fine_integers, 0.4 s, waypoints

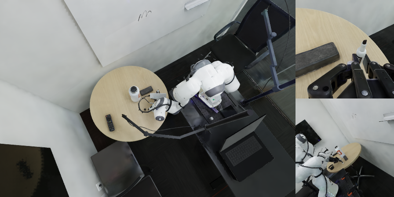R 395 -227 75, -42 -71 -57, -86 51 1, 16. Camera 715 140 1384, -15 -26 -95, -86 50 0
39533,-22747,7488,11146,-19348,5735,1644

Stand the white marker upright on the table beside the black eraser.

39912,-22730,6849,11227,-19426,5821,4952
